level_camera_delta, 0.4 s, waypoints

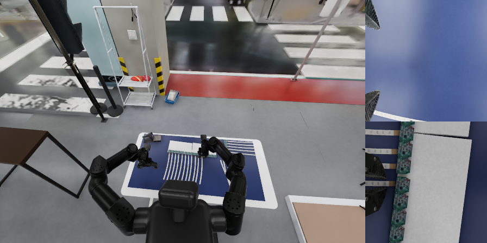R 149 1292 669, 0 99 13, 100 0 -3, 14. L -294 1247 541, 0 100 0, 100 0 -3, 95. Camera 1308, -1 76 65, 100 2 0

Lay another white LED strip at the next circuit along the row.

R517475497499463499526 L500500500
